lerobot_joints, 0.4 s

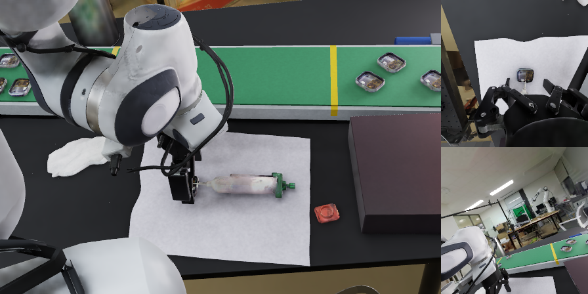R joints 22 18 -19 -152 32 167 62, 404 -27 22, -1 1 -100, 100 0 -1, 88. Camera -123 -204 748, 63 14 -76, 9 -99 -11
{"j1.pos": 22.2, "j2.pos": 18.1, "j3.pos": -19.4, "j4.pos": -151.7, "j5.pos": 32.0, "j6.pos": 166.8, "j7.pos": 62.1, "grip.pos": 100}

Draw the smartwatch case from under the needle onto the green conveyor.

{"j1.pos": 23.1, "j2.pos": 18.5, "j3.pos": -18.3, "j4.pos": -152.0, "j5.pos": 33.0, "j6.pos": 167.8, "j7.pos": 64.1, "grip.pos": 100}
